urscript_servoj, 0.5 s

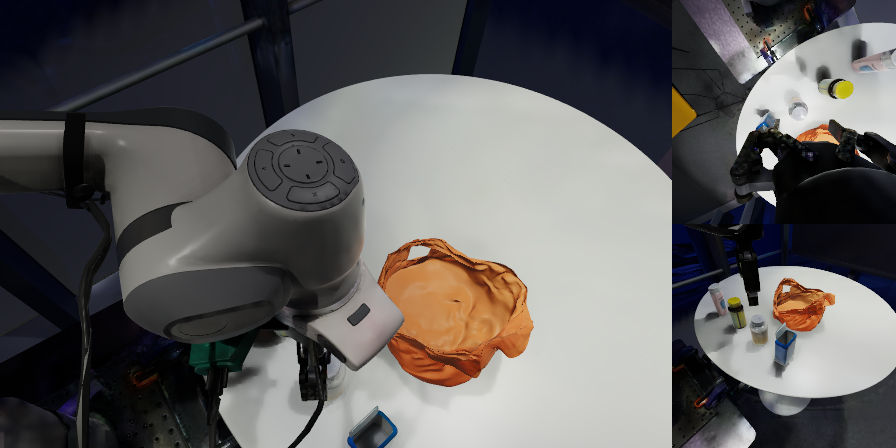R joints -8 -24 -10 -145 -4 119 18, 378 -132 175, 0 0 -100, 54 84 0, 85. Camera 286 -314 770, 30 44 -85, 83 -55 0
servoj([-0.1478, -0.4203, -0.1793, -2.5285, -0.0781, 2.0694, 0.3217])
rq_move(6)

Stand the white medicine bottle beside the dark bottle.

servoj([-0.1472, -0.4227, -0.1801, -2.5283, -0.0827, 2.0658, 0.3238])
